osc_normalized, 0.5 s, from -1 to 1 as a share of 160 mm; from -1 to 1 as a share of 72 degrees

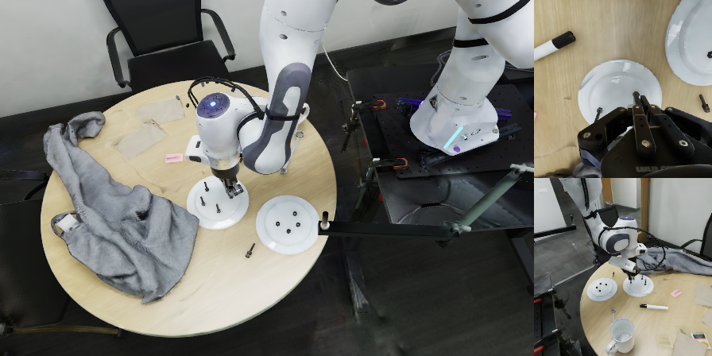R 571 21 74, -1 0 -100, -41 91 0, 7. Camera 546 524 925, -9 -53 -85, -99 16 0

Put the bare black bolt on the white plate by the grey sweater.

[0.003, -0.003, -0.071, 0.000, 0.005, 0.000, 1.00]
